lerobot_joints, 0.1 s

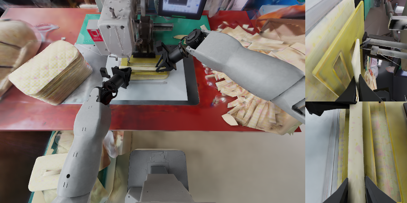R joints -50 -28 68 68 -26 -21 60, 622 30 45, -13 72 -68, 98 0 -19, 23. L joints -5 11 -3 -98 104 20 -20, 612 179 48, 86 -41 -30, 29 -8 95, 3. Camera 261 54 516, 35 0 -94, 1 -100 0
{"right_j1.pos": -50.0, "right_j2.pos": -28.1, "right_j3.pos": 68.2, "right_j4.pos": 68.2, "right_j5.pos": -26.5, "right_j6.pos": -21.4, "right_j7.pos": 60.0, "right_grip.pos": 25, "left_j1.pos": -5.5, "left_j2.pos": 11.4, "left_j3.pos": -3.4, "left_j4.pos": -97.7, "left_j5.pos": 104.4, "left_j6.pos": 20.4, "left_j7.pos": -19.6, "left_grip.pos": 4}

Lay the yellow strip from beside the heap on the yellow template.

{"right_j1.pos": -49.9, "right_j2.pos": -28.1, "right_j3.pos": 68.1, "right_j4.pos": 68.2, "right_j5.pos": -26.5, "right_j6.pos": -21.4, "right_j7.pos": 60.1, "right_grip.pos": 14, "left_j1.pos": -5.6, "left_j2.pos": 11.4, "left_j3.pos": -3.2, "left_j4.pos": -98.1, "left_j5.pos": 104.5, "left_j6.pos": 20.4, "left_j7.pos": -20.0, "left_grip.pos": 20}
